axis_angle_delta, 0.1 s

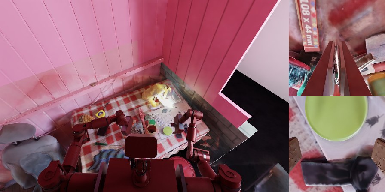R 488 -262 59, 1 24 -97, 100 -3 0, 74. L 448 109 64, -4 -25 -97, 98 -19 1, 2. Camera -80 -17 1224, 63 2 -78, 3 -100 0

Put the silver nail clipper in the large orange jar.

right position: 0.0 0.0 0.0; gripper: 7.4
left position: 0.1 -0.1 0.1; rotation: -0.13 -0.71 -0.70 0.6; gripper: 0.0
